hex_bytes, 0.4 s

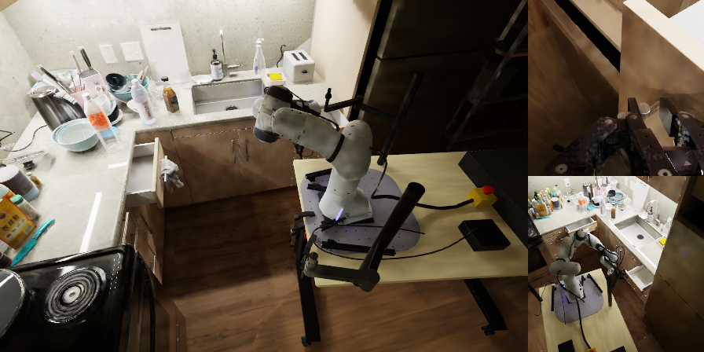R 344 967 1242, 55 60 58, -18 -59 79, 27. Camera 881, 0 72 70, 100 0 0

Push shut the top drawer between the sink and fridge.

91C9DC8D66F18C39109ED
